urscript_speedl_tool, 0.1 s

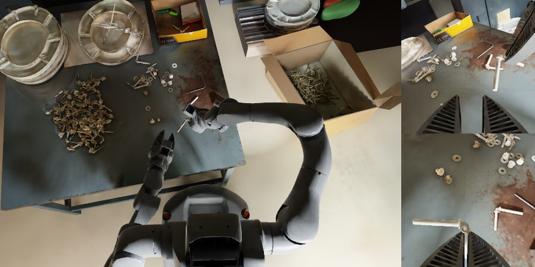R -49 1260 524, -32 88 34, 53 -12 84, 5. L -160 1240 449, 8 55 83, 90 31 -29, 34. Camera 1389, 0 94 34, 100 0 0

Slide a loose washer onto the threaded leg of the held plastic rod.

speedl(in_tool([-0.004, 0.010, -0.001, 0.03, 0.08, 0.14]), a=5) # right
rq_move(255) # right
speedl(in_tool([0.017, -0.063, 0.030, 0.07, -0.10, -0.07]), a=5) # left
rq_move(180) # left
